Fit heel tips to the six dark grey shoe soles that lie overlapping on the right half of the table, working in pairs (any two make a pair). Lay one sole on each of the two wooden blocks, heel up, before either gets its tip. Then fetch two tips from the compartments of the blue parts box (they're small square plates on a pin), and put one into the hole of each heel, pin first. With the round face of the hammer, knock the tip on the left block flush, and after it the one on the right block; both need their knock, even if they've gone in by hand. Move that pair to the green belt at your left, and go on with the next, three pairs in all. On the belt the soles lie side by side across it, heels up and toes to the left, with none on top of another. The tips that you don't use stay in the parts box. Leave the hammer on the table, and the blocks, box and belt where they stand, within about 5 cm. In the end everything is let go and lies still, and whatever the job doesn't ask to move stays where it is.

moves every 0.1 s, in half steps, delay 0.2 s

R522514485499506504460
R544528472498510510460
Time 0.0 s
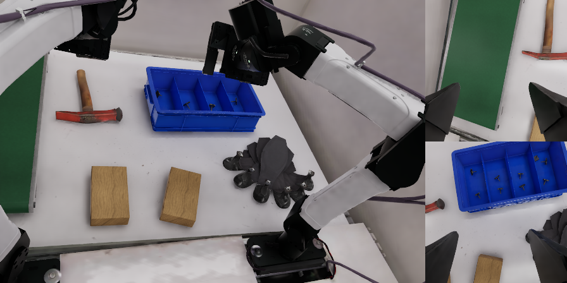C545 R541611411488558580599504512087 L454606390450557565586527543088

R564536461497516514461
R571522458500520523486
R568514460503522528491
R565520463502522525500
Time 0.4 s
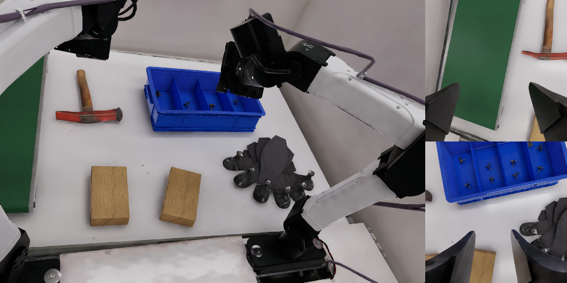C545 R551619404491561579600506507036 L454606390450557565586527543088

R567526465500522523500
R569528466500524523500
R569532464501524521500
R572534463501524521500
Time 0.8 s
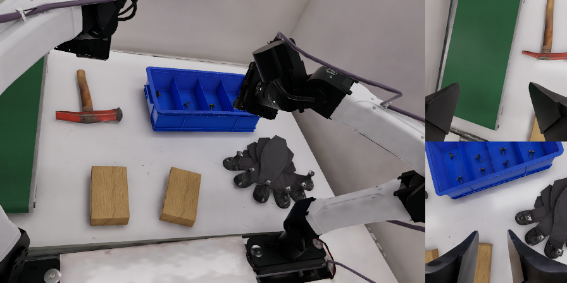C545 R560624399492561579599515499036 L454606390450557565586527543088

R574536461499524518500
R576538462500524516500
R578540462500524516500
R578544460500526516500
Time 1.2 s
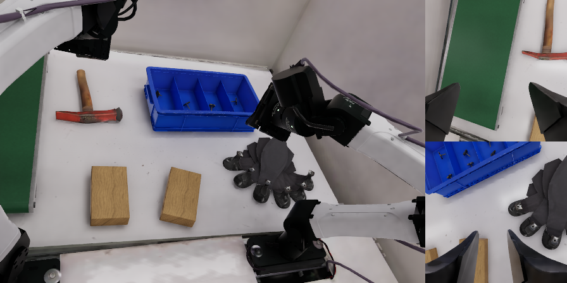C545 R571630392492560580596527490036 L454606390450557565586527543088

R578544462498526514500
R573554465497524512500
R569562472498524510500
R562568475498520508500
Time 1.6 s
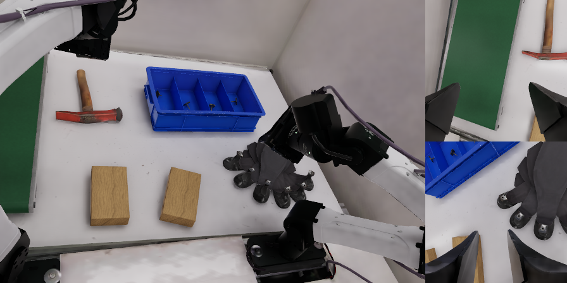C545 R580636386493558581592536482036 L454606390450557565586527543088

R539546483497514503500
R521542491496506501500
R509538498
R508544500
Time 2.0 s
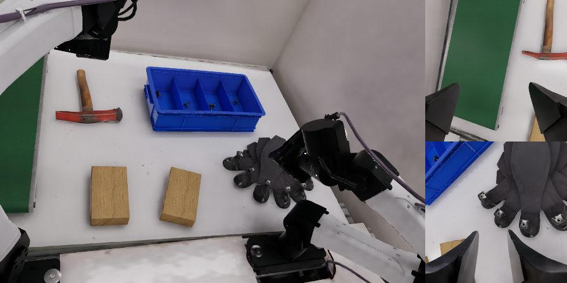C545 R587643384497558582588539475036 L454606390450557565586527543088

R504532501
R499520504
R499516506
R499514506
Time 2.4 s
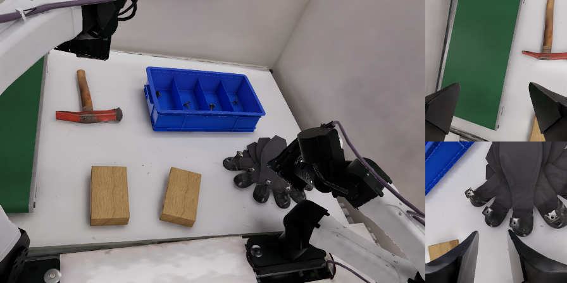C545 R589651383499560580588538472036 L454606390450557565586527543088

R499514506
R499512506
R499510506
R499504506
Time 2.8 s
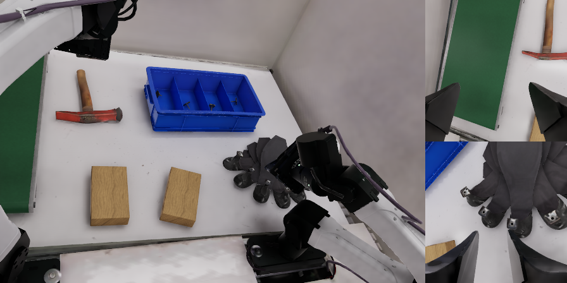C545 R589654383499560580588538472036 L454606390450557565586527543088

R497498505
R497496505
R499496506
R499496506
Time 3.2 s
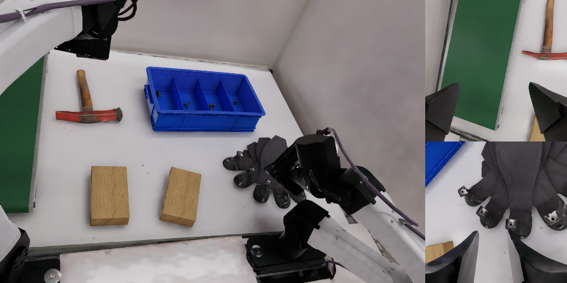C545 R589655383499560580588538473036 L454606390450557565586527543088

R499496504
R499496504
hold
hold
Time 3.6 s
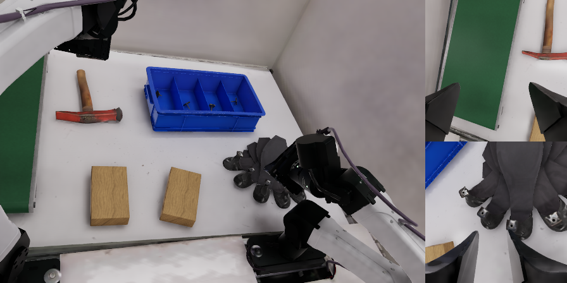C545 R589655384498559580588539473036 L454606390450557565586527543088

hold
hold
hold
R510522502491502487500
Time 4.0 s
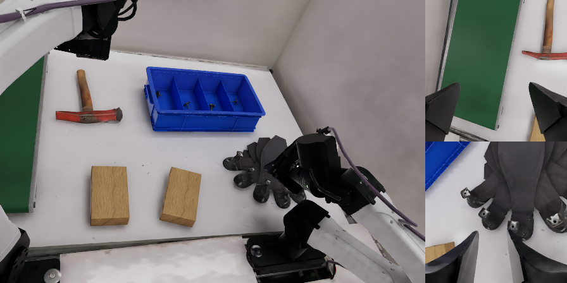C545 R589654384498559581588539474036 L454606390450557565586527543088

R517540504486502476500
R517542504484502475500
R514540503476498471500
R509530504474498473500
R505520503481498479500
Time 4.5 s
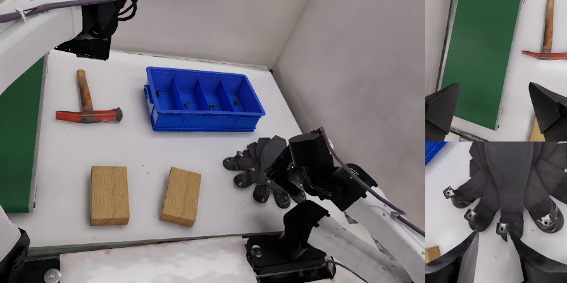C545 R591660384506565576592526470036 L454606390450557565586527543088

R500516502478496480500
R495504505483496485500
R494504507483498485500
R494496507488498489500
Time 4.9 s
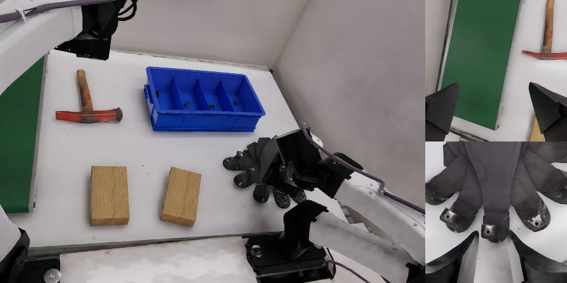C545 R593666384515574566594509468036 L454606390450557565586527543088

R494494509490500491500
R494492509490500491500
R492494508486502488500
R494500507485502486500
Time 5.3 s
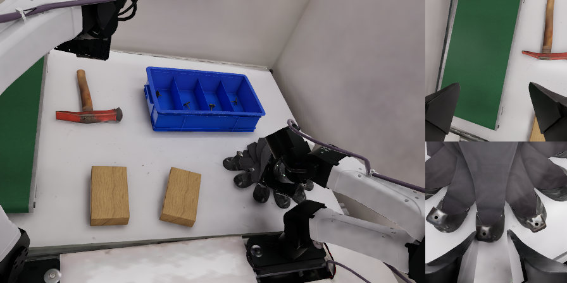C545 R593669383521579558595498468036 L454606390450557565586527543088

R494494507492502492500
R496486509
R494480509
R496482509
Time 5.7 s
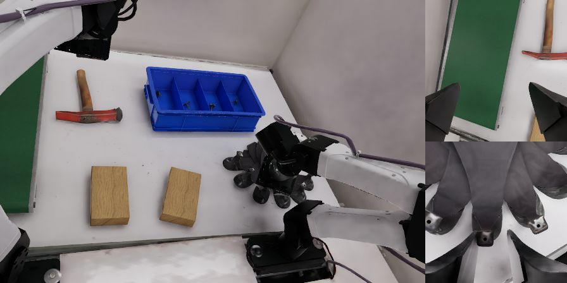C545 R593671383526582551594489469036 L454606390450557565586527543088

R496482509
R496482509
R496484507
R500490502
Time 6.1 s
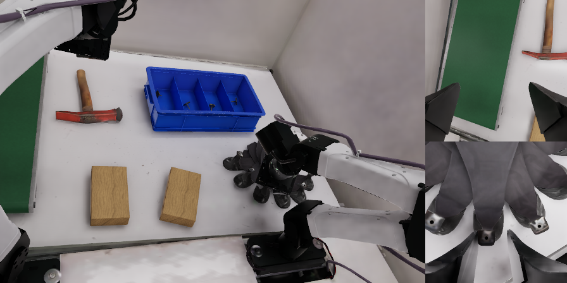C545 R592670384525581553595491469036 L454606390450557565586527543088

R505498497
R507500496
R505500495
R505500497
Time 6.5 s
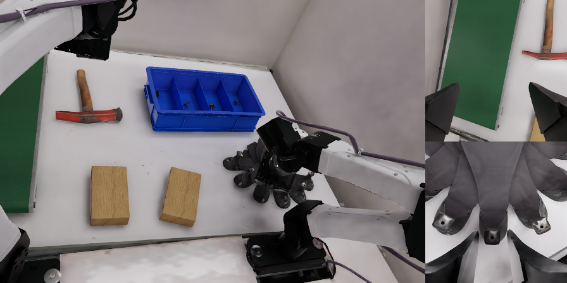C545 R592669384525581553594492468036 L454606390450557565586527543088

hold
hold
hold
hold
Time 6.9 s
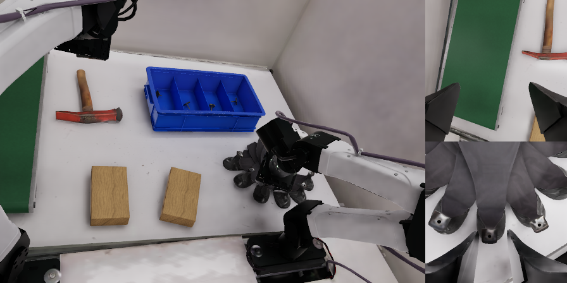C545 R592669384526581552594491468036 L454606390450557565586527543088

hold
hold
R500500500500500500464
R500500500500500500464
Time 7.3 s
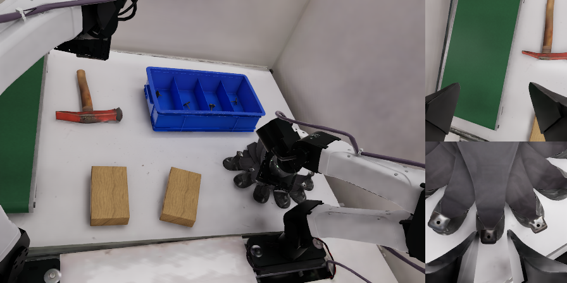C545 R593669384526581553594491467036 L454606390450557565586527543088

R500500500500500500478
R500500500500500500487
R500500500500500500487
R500500502500500500487
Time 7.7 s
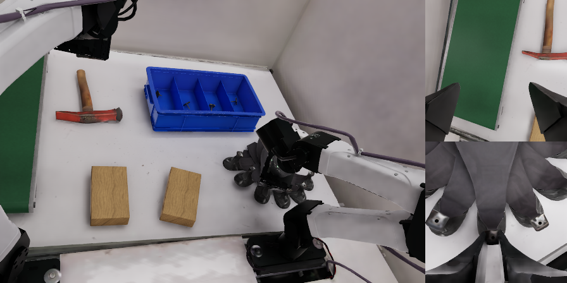C545 R593669384526581553594490467014 L454606390450557565586527543088

R500474502
R500448500
R498406501
R499378498
R475384483496496499490
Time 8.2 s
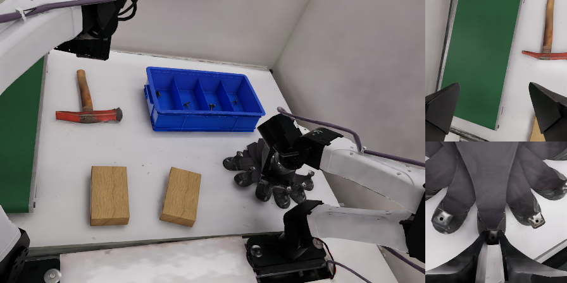C545 R592662385526581554594492467014 L454606390450557565586527543088

R451402467492492498490
R435452455487488495490
R433484454487492495490
R439506457489496493490
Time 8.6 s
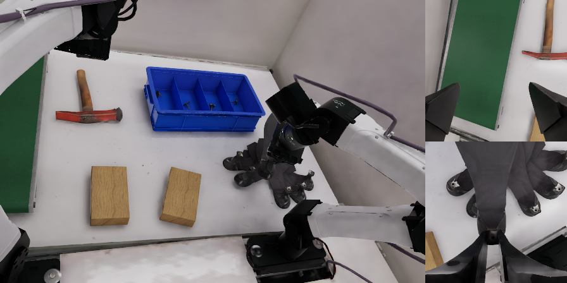C545 R582643384517580557597496476014 L454606390450557565586527543088

R435504463492498498490
R425500470498498501490
R422500474498498501490
R449500483
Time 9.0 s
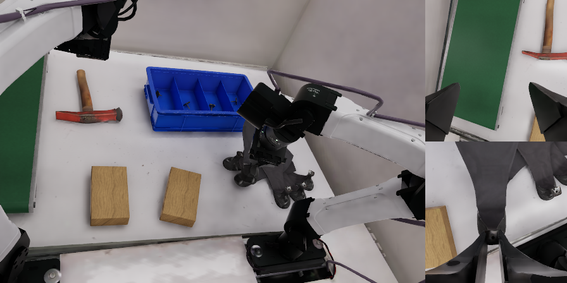C545 R569644377515583554598493483014 L454606390450557565586527543088

R449502483498500501490
R445502482498496501490
R424502474496492501490
R443504479496494499490
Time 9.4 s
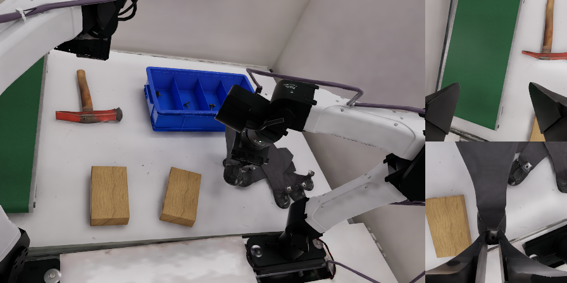C545 R557644374511584554599495488014 L454606390450557565586527543088

R441504479496494501490
R438504476495494503490
R419502471493490502490
R440506476494492500490
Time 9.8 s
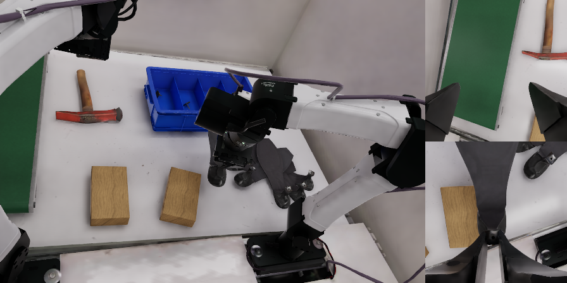C545 R549643372509584554600495492014 L454606390450557565586527543088

R440508476494492500490
R435508473491492502490
R416506466491488504490
R437510471489492501490
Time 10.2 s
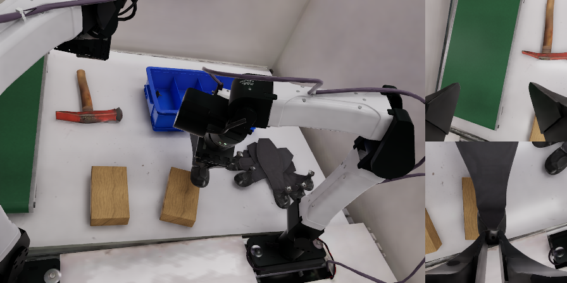C545 R538643369505584554600496497014 L454606390450557565586527543088

R440512470489492501490
R435508471489490501490
R416506466489488501490
R440510470490490499490
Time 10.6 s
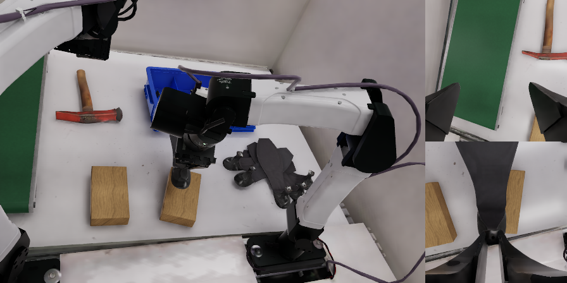C545 R527643366501585553600497502014 L454606390450557565586527543088

R442512469488488497490
R440512468488486497490
R421508463488482497490
R444514467489484495490
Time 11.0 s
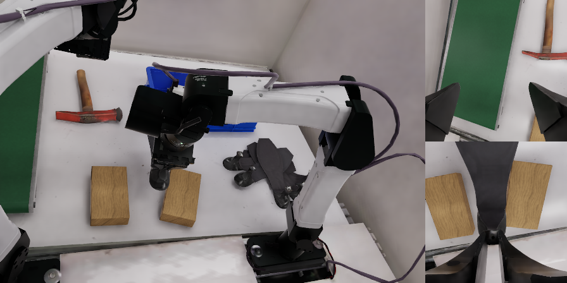C545 R513643362496586552600501507014 L454606390450557565586527543088

R451524467489482493490
R452530469490482491490
R436528469489480495490
R448528470489482495490
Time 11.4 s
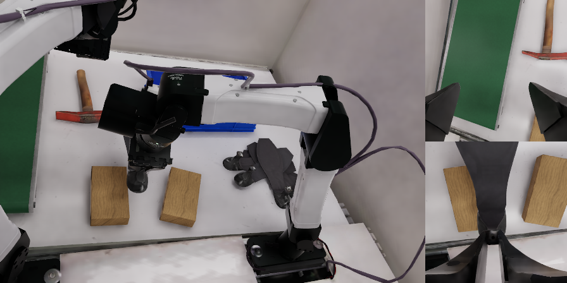C545 R505644359493586550599501513014 L454606390450557565586527543088

R469540476489486493490
R480542480491490496490
R480542482492494498490
R480544482494494499490
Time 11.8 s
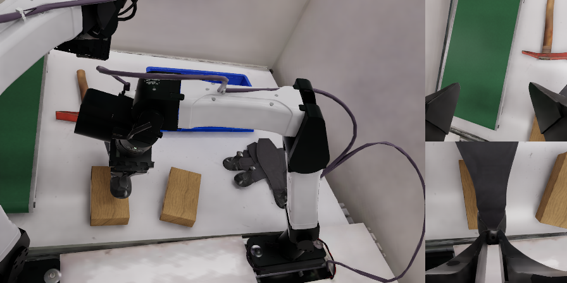C545 R499648357492587548598499518014 L454606390450557565586527543088

R484544483493494496490
R487542484493496496490
R493540486493496496490
R493540486493496496490
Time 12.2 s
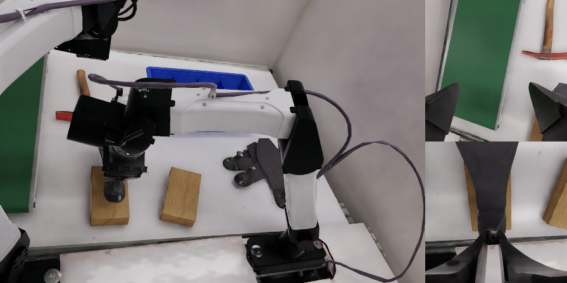C545 R496652356491587548598500519014 L454606390450557565586527543088

R495540486493496496490
R498542485493496494490
R502540486494496492490
R503534486494496492490
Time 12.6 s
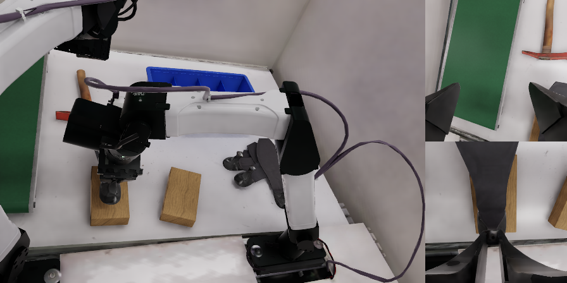C545 R494654356490587548598501519014 L454606390450557565586527543088

R505528487493496494490
R507526489493496494490
R507524489493496494490
R509524490493496494490
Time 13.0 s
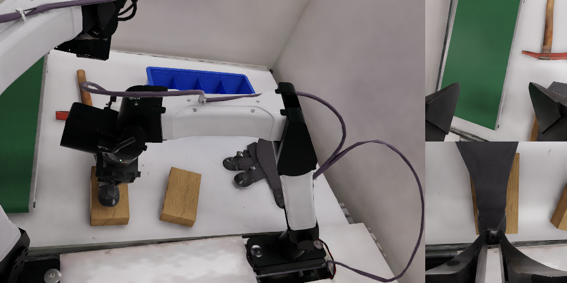C545 R494655355490587548598501519014 L454606390450557565586527543088

R507520489495498495490
R504516493495498495490
R501508496
R500504498
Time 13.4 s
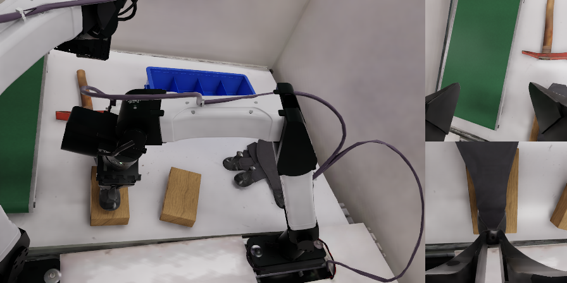C545 R495657354492589546598499520014 L454606390450557565586527543088

hold
R500496502
R498496501
R498496501
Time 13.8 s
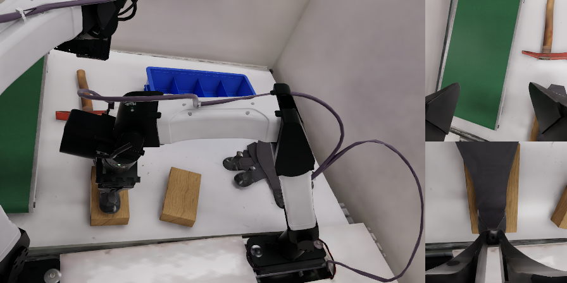C545 R494658354492589545598499521014 L454606390450557565586527543088

R498496501
R498496501
R498496501
R498496501
R498496501
R498504501
R500512502
R500518500
R504524501
R508530502
R508530500
R508528502
R506522501
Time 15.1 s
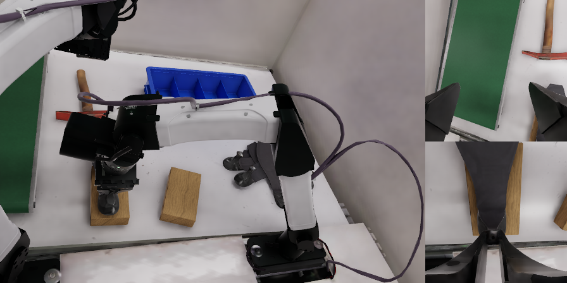C545 R494661354491589545598499521014 L454606390450557565586527543088

R508520500
R508514500
R510514501
R510514501
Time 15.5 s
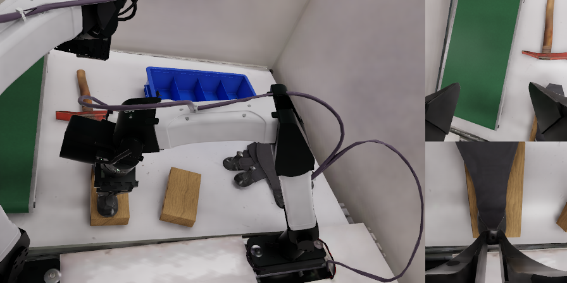C545 R494662354491589545598500521014 L454606390450557565586527543088

R512514501
R510514501
R510514501
R510512501
R510512501
R510512501
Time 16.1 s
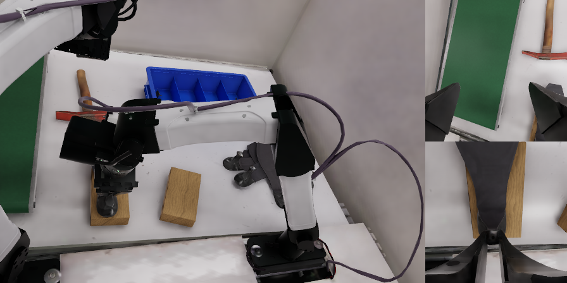C545 R494662354490589545598500521014 L454606390450557565586527543088

R510512502
R510512502
R510512501501502496527
R510512501501502496527
R510512502499502496524
R505502503
hold
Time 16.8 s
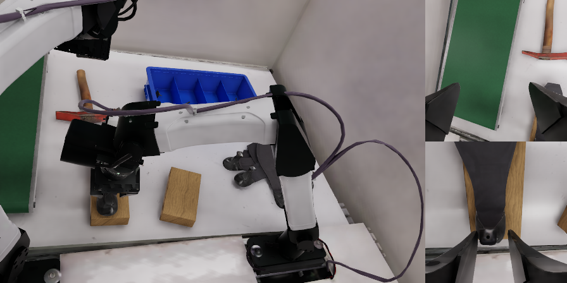C545 R495664354491589545598499521040 L454606390450557565586527543088

hold
hold
R500452500
R500406500
R529380507
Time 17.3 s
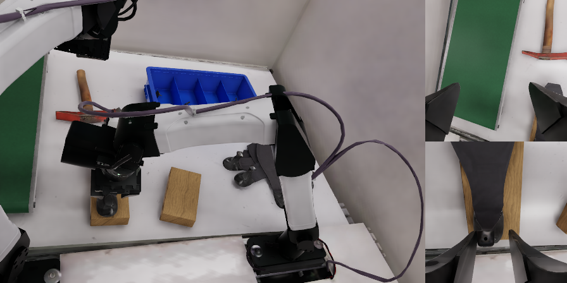C545 R495664354492589545598498521040 L454606390450557565586527543088

R564380516502500500500
R604422520503500495500
R615440527503500495500
R610458530
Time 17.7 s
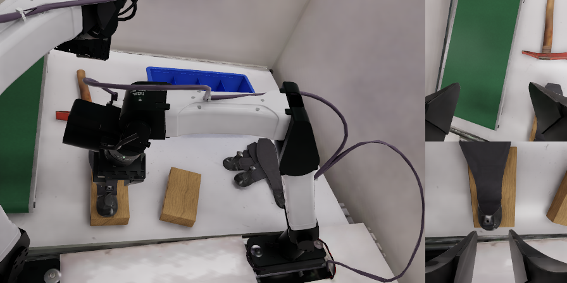C545 R502649355493589545598498520040 L454606390450557565586527543088

R575472523
R569480522506498501500
R564482523507496504500
R580482527507496504500
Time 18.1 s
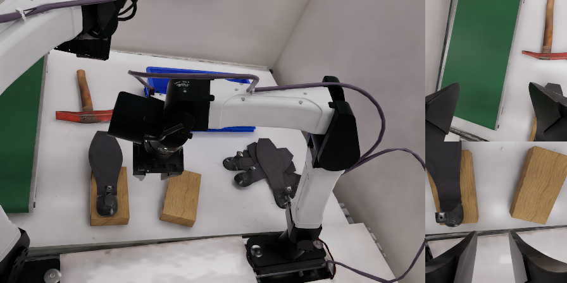C545 R514647358496589546598495519040 L454606390450557565586527543088

R557474527508496508500
R555472528508498510500
R559478528508496508500
R580488533509496504500
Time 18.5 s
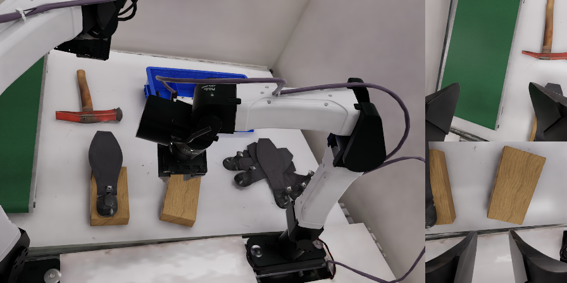C545 R526646360497589546598493519040 L454606390450557565586527543088

R561484528509496504500
R557480529511496507500
R560484530511496505500
R582492533510496502500
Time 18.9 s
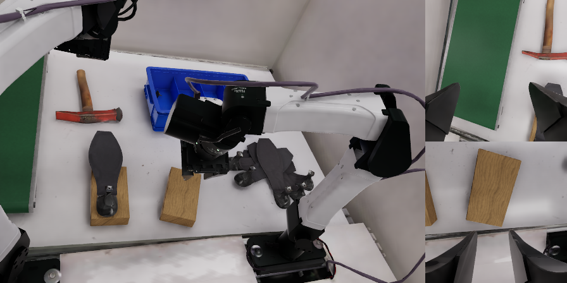C545 R536645363496588547598494520040 L454606390450557565586527543088

R563488529510496502500
R561484528511496505500
R565488529510494502500
R585496532509496498500
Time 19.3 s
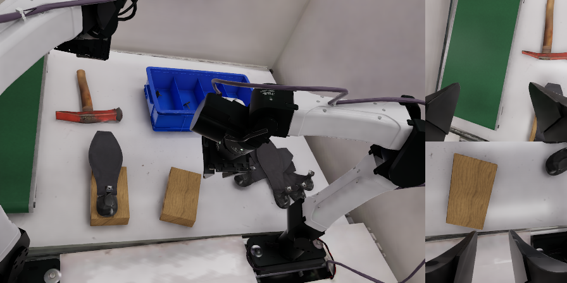C545 R547645366496588548598494519040 L454606390450557565586527543088

R563490527510496501500
R562490524510494501500
R570496524509492496500
R590500529508494494500
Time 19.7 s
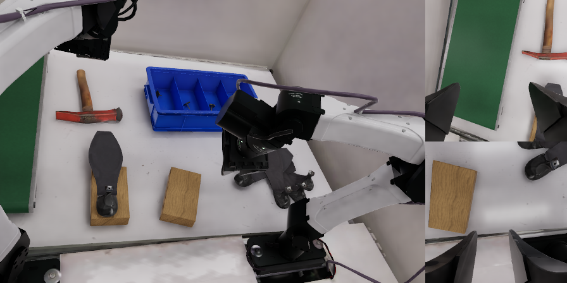C545 R559645369496587550598494519040 L454606390450557565586527543088

R568494524507494496500
R567494519507492496500
R572500516504490493500
R588504520504492493500
